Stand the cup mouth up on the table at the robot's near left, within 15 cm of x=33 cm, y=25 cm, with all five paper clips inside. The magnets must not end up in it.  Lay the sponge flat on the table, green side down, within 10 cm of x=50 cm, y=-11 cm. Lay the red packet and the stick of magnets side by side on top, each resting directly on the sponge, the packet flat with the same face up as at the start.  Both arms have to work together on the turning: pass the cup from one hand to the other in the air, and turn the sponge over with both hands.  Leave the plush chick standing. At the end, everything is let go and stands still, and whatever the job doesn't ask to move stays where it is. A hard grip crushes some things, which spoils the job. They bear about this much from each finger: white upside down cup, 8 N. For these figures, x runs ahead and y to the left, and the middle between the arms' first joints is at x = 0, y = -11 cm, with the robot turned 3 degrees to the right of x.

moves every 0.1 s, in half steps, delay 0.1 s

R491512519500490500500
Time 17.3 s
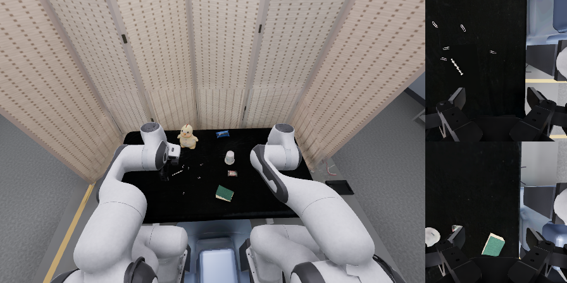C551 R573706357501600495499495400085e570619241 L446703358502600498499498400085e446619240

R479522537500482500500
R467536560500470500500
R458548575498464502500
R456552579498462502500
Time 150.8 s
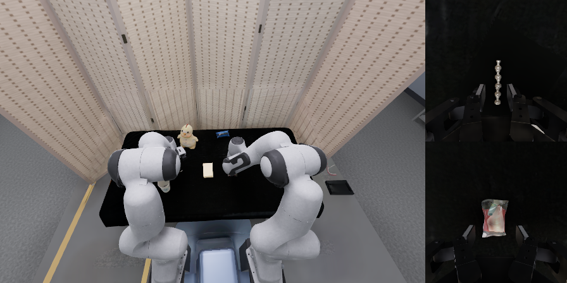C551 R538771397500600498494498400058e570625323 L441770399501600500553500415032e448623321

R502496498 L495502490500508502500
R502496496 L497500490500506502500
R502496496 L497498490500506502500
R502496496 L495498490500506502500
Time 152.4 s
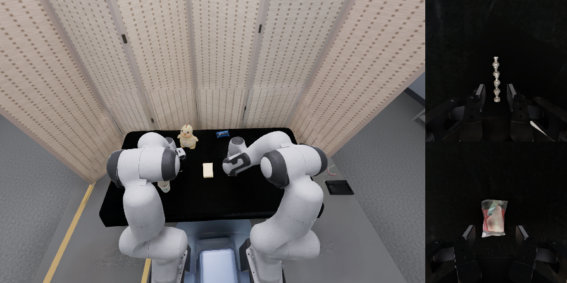C551 R539770396500600499494499400058e569625322 L440771398500600501549501413032e448623321

hold
R502506502
R502512502500502502500
R504516504
R502520504
R502526506
R499526508
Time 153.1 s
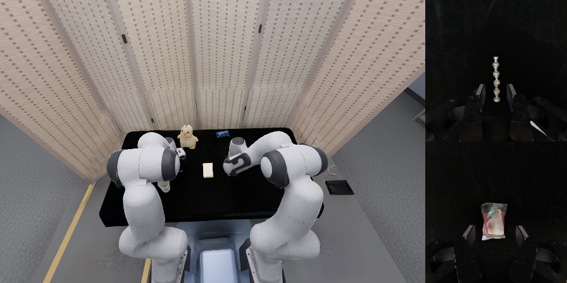C551 R540770396500600499493499400058e570625322 L440771398500600501549501413032e448623321

R497530508500502502500
R497532510
R495532510
R495532512
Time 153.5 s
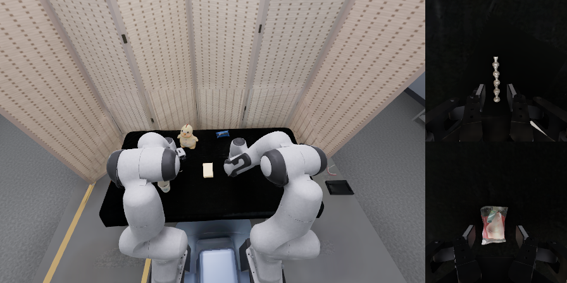C551 R541772396500600499492499400058e570626324 L440771398500600501549501413032e448623321

R495534512
R495532514500502502500
R493532514
R493534516
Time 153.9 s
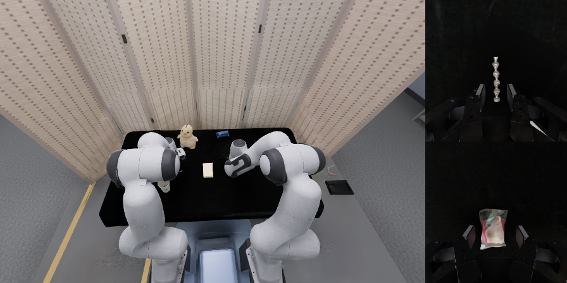C551 R542775396500600499491499400058e570627325 L440771398500600501549501413032e448623321

R491530515
R491528515
R491528515
R491528517
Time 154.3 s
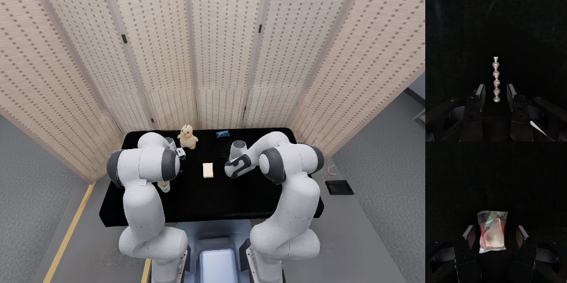C551 R542777396500600499491499400058e570628327 L440771398500600501549501413032e448623321

R491530517
R491530517
R491532515
R491532515
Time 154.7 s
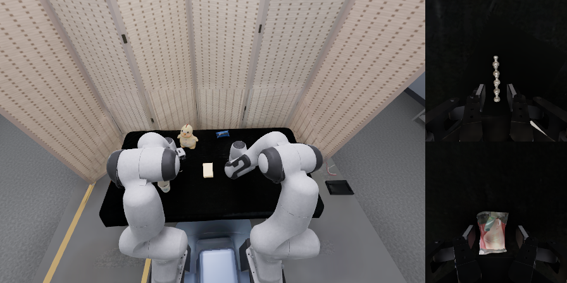C551 R542779396500600499491499400058e569629328 L440771398500600501549501413032e448623321

R493532516
R500500500
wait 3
R500498500
R500496500
R500496500500500500460
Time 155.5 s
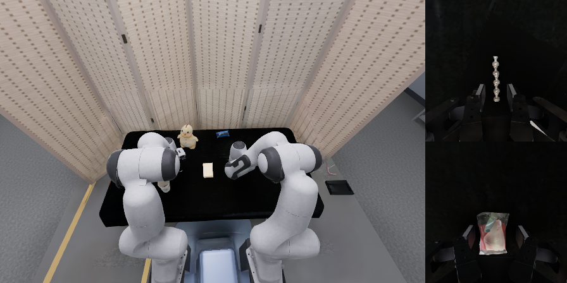C551 R542779396500600499491499400058e569629328 L440771398500600501549501413032e448623321

R498498500500500500460
R498498500500500500460
R498502496498500500460
R498504498498500500462
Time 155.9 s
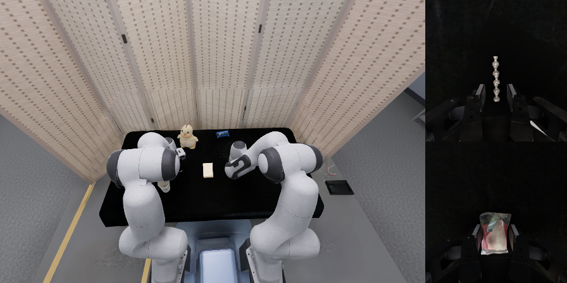C551 R542778396500600500491500400038e569629328 L440771398500600501549500413032e448623321

R498504498498500500462
R498504498498500500462
R498504498
R498504498
R498504498
R498504498
R498504498
R498504498
R498504498
R494482498
R492460499498496500490
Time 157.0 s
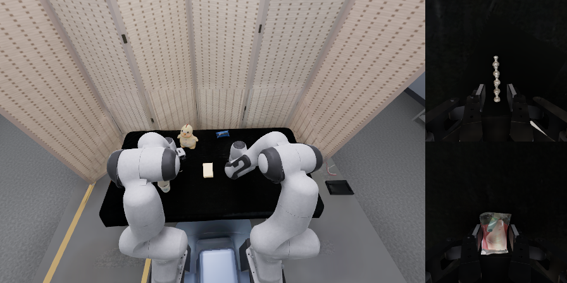C551 R542778396500600499491499400038e569628327 L440771398500600500549500413032e448623321

R468432500500492500490
R447404506502490502490
R431400513504488500490
R425408514506488500490
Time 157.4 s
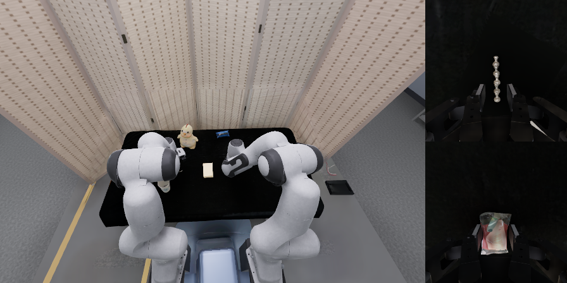C551 R536773395500600496493496400038e568626324 L440771398500600500549500413032e448623321

R429426513506490500490
R425444510504492500490
R421456512502494500490
R425462514502496500490
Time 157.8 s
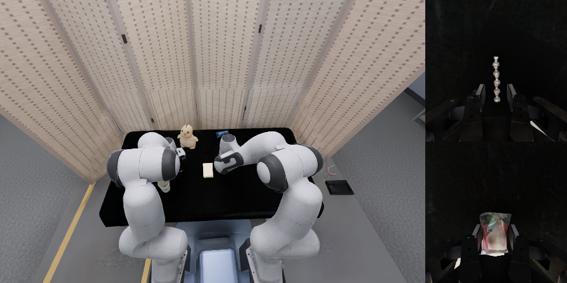C551 R524764395500600497499497400038e565623319 L440771398500600500549500413032e448623321

R419474516504496500490
R416486518504496500490
R418496518504496500490
R440500520
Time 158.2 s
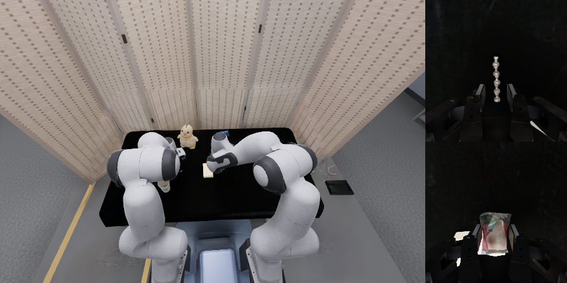C551 R512760394500600497502497400038e561624319 L440771398500600500549500413032e448623321

R456512523502498500490
R470518526
R474522526504498498490
R476520526506498498490
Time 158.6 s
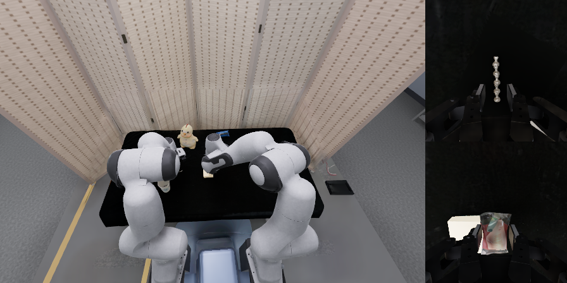C551 R504762394499600496503496400038e558626322 L440771398500600500549500413032e448623321

R478516526506498498490
R482512527506498498490
R486510529508498499490
R488510529508498499490
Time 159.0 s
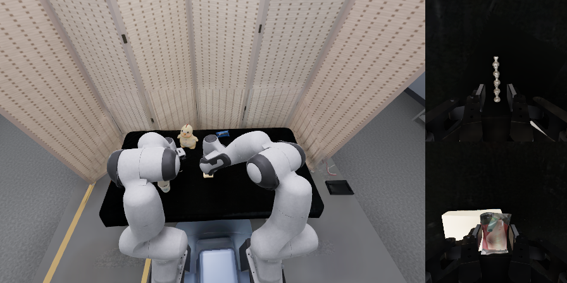C551 R501766394499600495505495400038e557628325 L440771398500600500549500413032e448623321

R488510529508498499490
R488506529508500501490
R492502529508500501490
R496498530508500501490
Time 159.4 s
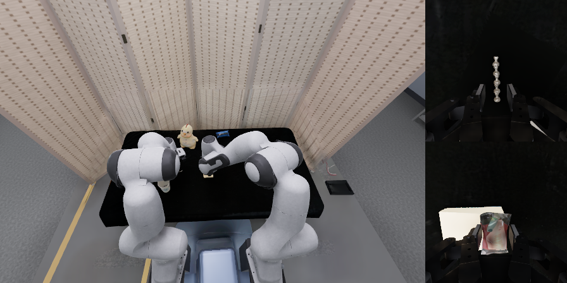C551 R499768394500600495506495400038e556630327 L440771398500600500549500413032e448623321

R498496528510500501490
R498494528510500501490
R500494528510500501490
R498496524508500501490
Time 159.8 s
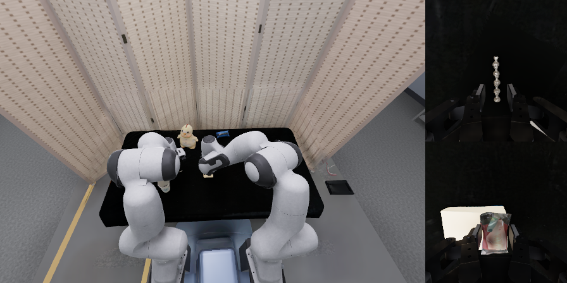C551 R499768395499600496506496400038e556630327 L440771398500600500549500413032e448623321

R499498516
R497500508
hold
hold
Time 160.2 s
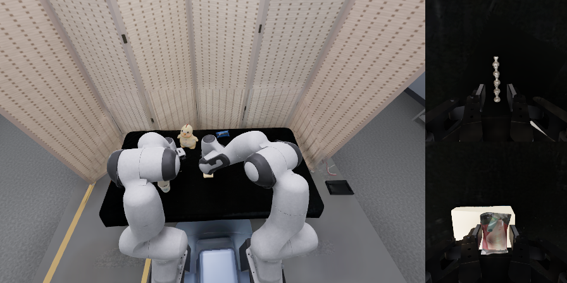C551 R499767397499600499506499400038e556630327 L440771398500600500549500413032e448623321

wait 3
R498506500
R494514500500496500490
R494518500
R494522500
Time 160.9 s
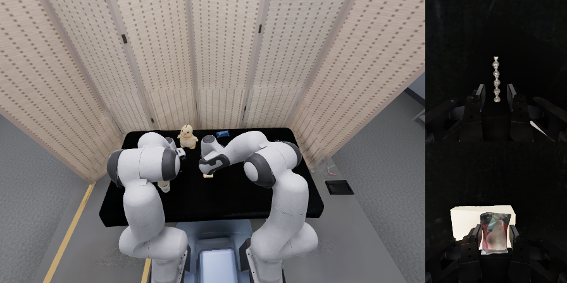C551 R498768397499600499506499400038e555631328 L440771398500600500549500413032e448623321

R496516500
R498510500
hold
hold
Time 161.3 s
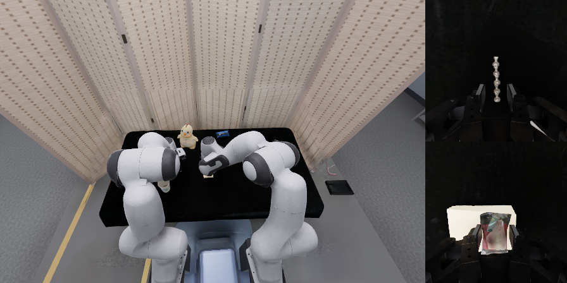C551 R498770397499600499507499400038e555632329 L440771398500600500549500413032e448623321

R498500502500500500516
R498500500500500500516
R500500500500500498516
R500500500500500498511
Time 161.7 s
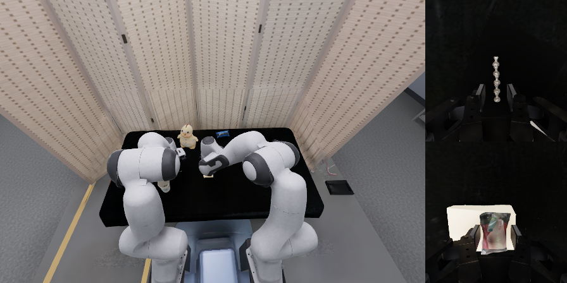C551 R498770397499600499507499400048e555632329 L440771398500600500549500413032e448623321

R500474500
R502448500
R526414498
R551384490
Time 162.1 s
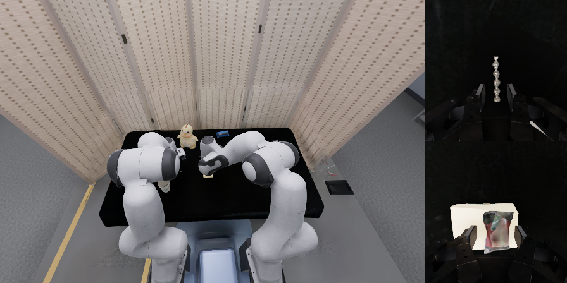C551 R497770398499600500507500400054e554632329 L440771398500600500549500413032e448623321

R586372480
R615374470
R633384462496496500500
R640392454494496500500
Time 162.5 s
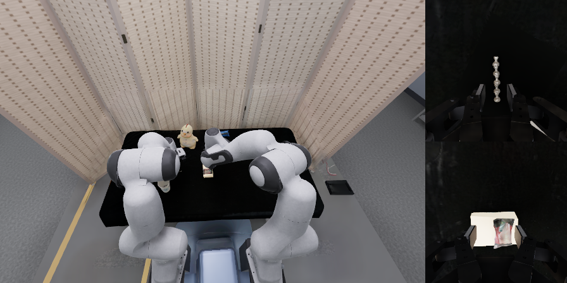C551 R507753402500600501506501400054e559624319 L440771398500600500549500413032e448623321

R638396450494496500500
R632398448496496500500
R628400447496496500500
R628400449496496502500
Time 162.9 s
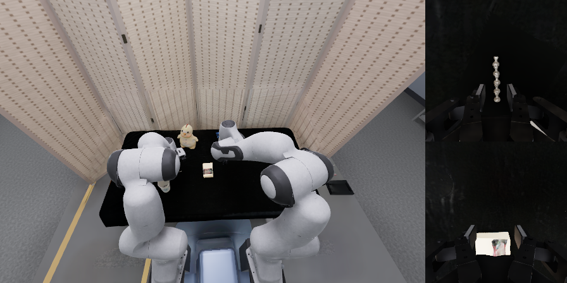C551 R526738401500600500506500400054e564616305 L440771398500600500549500413032e448623321

R628402449496496502531
R626402451496496502531
R624404453496494502528
R620406453496494504520
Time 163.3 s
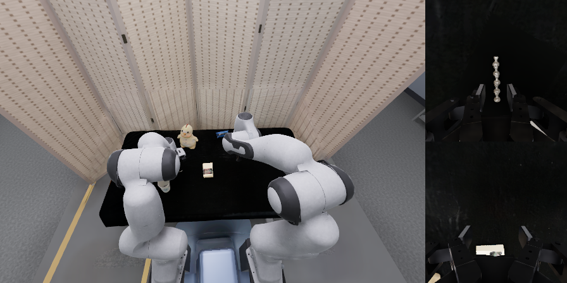C551 R545724399501600500505500400070e566612292 L440771398500600500549500413032e448623321

R580436456496494504511
R541464461496496504500
R507488464496496504500
R491500465496494506500
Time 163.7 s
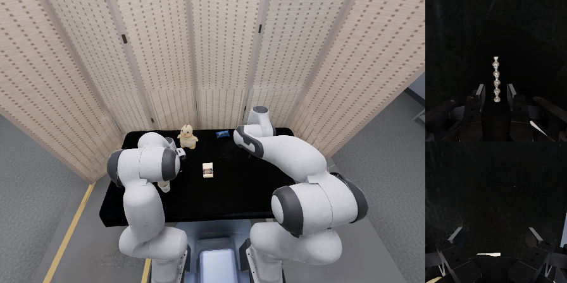C551 R559714398502600501505501400085e567611284 L440771398500600500549500413032e448623321

R490504467496494506500
R490502467496494506500
R494500473
R498496480
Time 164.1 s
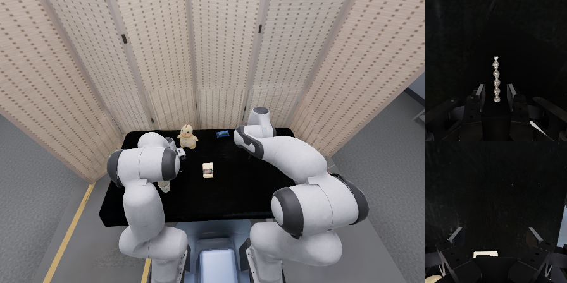C551 R558715395500600499507499400085e567611283 L440771398500600500549500413032e448623321

R501496490
R502496496
hold
R502502502
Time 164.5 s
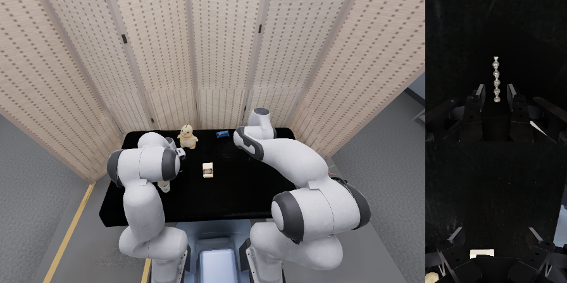C551 R558714393500600499508499400085e566611280 L440771398500600500549500413032e448623321

R502502504
R500502504
R498502504
R498502504
R498502504
R500502504
R500502504
R500502504
R500502504
R500502504
R500502504
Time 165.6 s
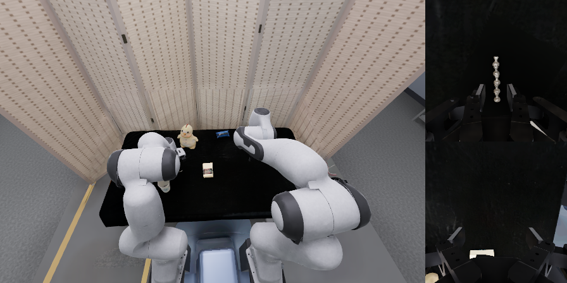C551 R558714393500600499508499400085e566611280 L440771398500600500549500413032e448623321

R500500504
R500498504
R500498504
R500498504
hold
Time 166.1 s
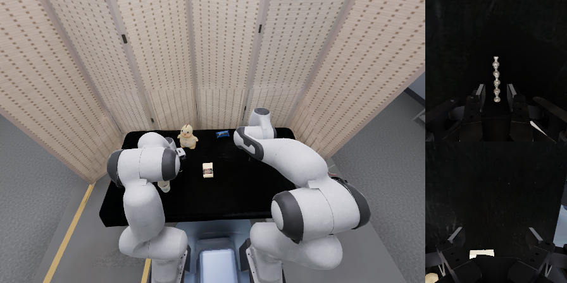C551 R558714393499600499508499400085e566611280 L440771398500600500549500413032e448623321

hold
L502506502
L504512502498498498500
L504514504
L506520504
L505524508
L507522511500498500500
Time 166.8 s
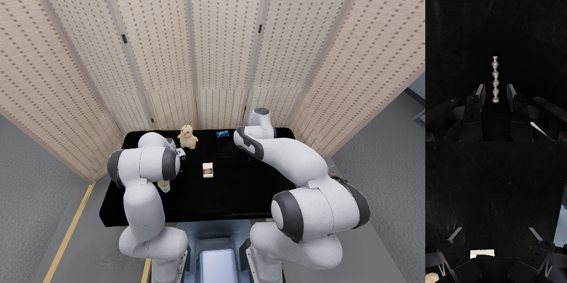C551 R558714393499600499508499400085e566611281 L440772397500600500550500414032e448624321

L509524513
L509526515
L507524517
L505526516
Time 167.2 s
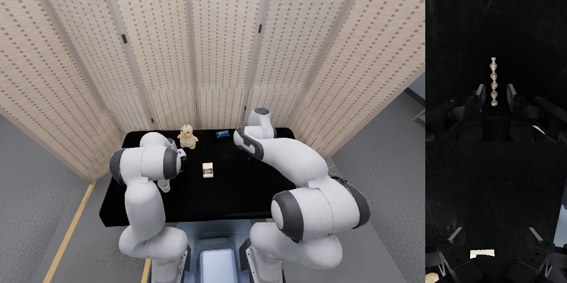C551 R558714393499600499508499400085e566611281 L441774397500600499551499414032e448625323

L505528514
L505524514
L505524514
L505522514
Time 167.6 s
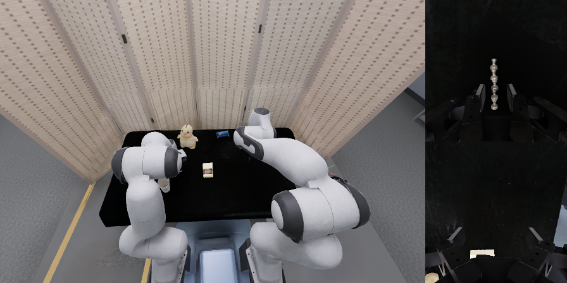C551 R558714393499600499508499400085e566611281 L441776397500600498551499414032e449626325

L505522514
L505522514
L503524514
L503524514
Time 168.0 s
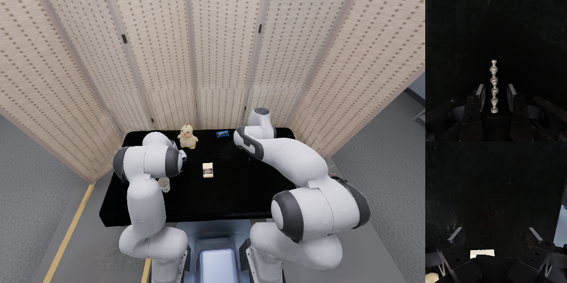C551 R558714393499600499508499400085e566611281 L441778398500600498551499414032e449627326

L503524512
L500500500500500500500
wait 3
L500502500
L500504500
L500504500500500500468
L500504500500500500468
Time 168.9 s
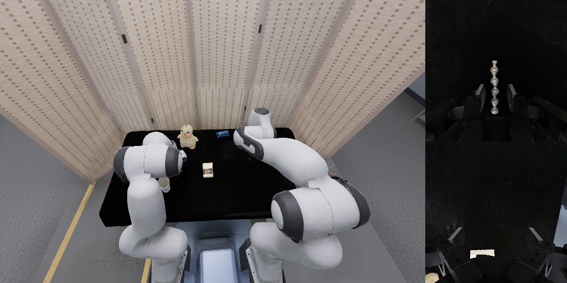C551 R558714393499600499508499400085e566611281 L441778398500600499552499414030e449627326

L500506498500500500471
L500506496500500500480
L500508496498500500488
L500508496498500500490
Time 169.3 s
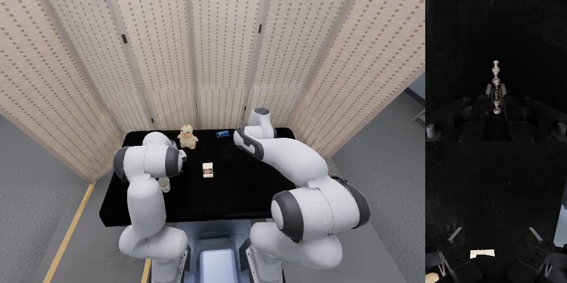C551 R558714394499600499508499400085e566611281 L441778398500600499552499414010e449627326

L500508496498500500490
L500508496498500500490
L500508496
L500508496
L504486496498506500490
L508462497498510500490
L536436503498518500490
L561408511500526500490
L583404518502528498490
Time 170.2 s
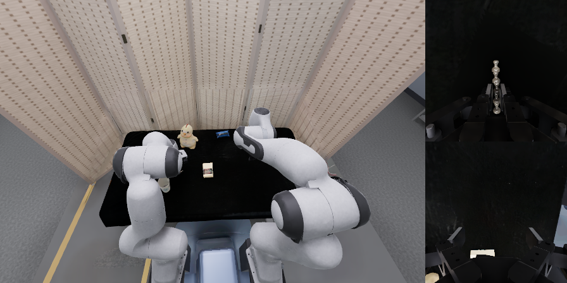C551 R558714394499600499508499400085e566611281 L443776398500600498548498412010e449626325

L593410519504526498490
L585426516502522500490
L581442516502520500490
L581450518502520502490
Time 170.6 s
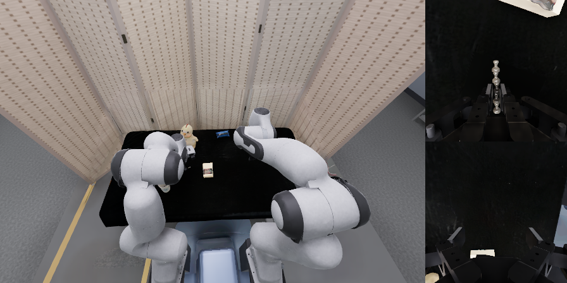C551 R558714394499600499508499400085e566611281 L457766400501600498537498407010e452622318

L577456520502518502490
L581458520502518502490
L585458522500518500490
L581460522500518500490
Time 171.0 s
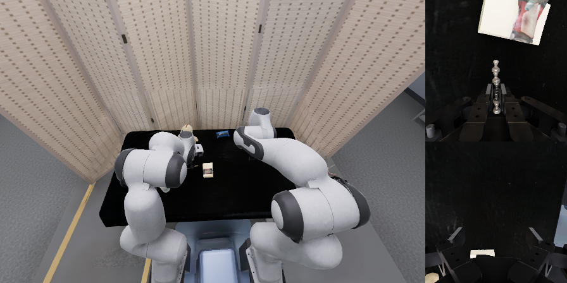C551 R558714394499600499508499400085e566611281 L470762401501600499528498404010e455621317

L584470524502518500490
L582482526502520502490
L578492526502518502490
L556498524500514502490
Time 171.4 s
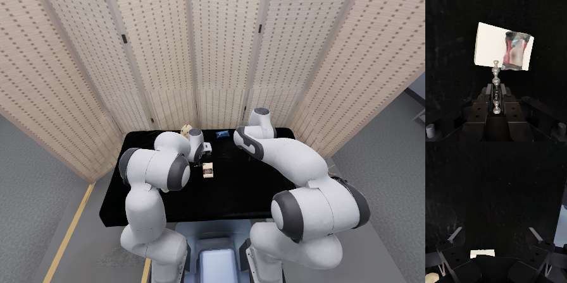C551 R558714394499600499508499400085e566611281 L483759403501600499519499402010e458622317

L542508523500512502490
L530514522500510502490
L524518522502510502490
L524516522502510502490
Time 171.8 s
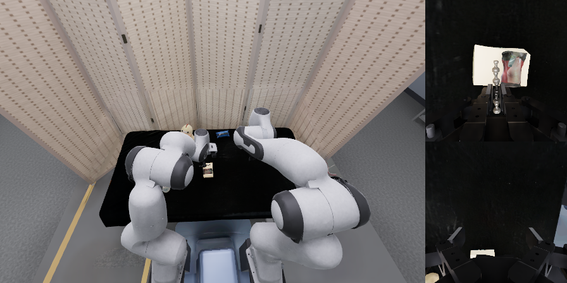C551 R558714394499600499508499400085e566611281 L490761404501600498514498401010e460624319

L522512524502510502490
L522508524504510500490
L520506526504508500490
L518504523506508500490
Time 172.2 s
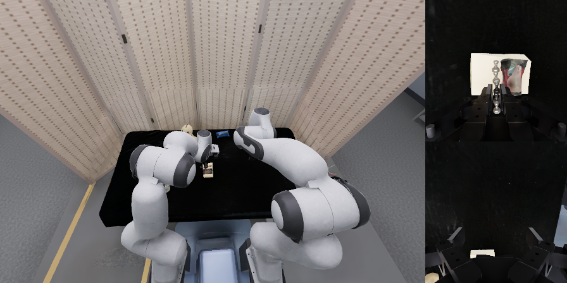C551 R558714394499600499508499400085e566611281 L493765404500600497511497401010e462626322

L518504525506508500490
L516502523506508500490
L512498523506508500490
L508496523506506500490
